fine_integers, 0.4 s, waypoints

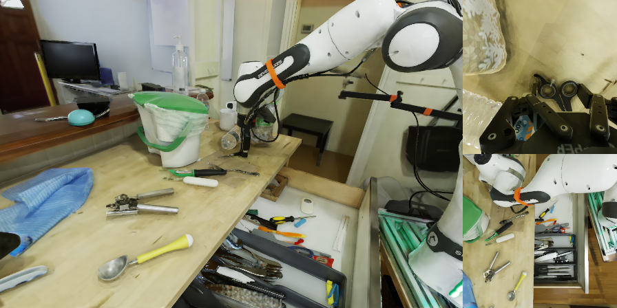R 603 -292 6, -1 0 -100, -28 96 1, 68. Camera 470 524 410, 20 -87 -45, -97 -25 5
60319,-29186,625,4404,-31024,-94,6780

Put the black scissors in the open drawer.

59220,-26778,3862,3659,-31145,48,2741
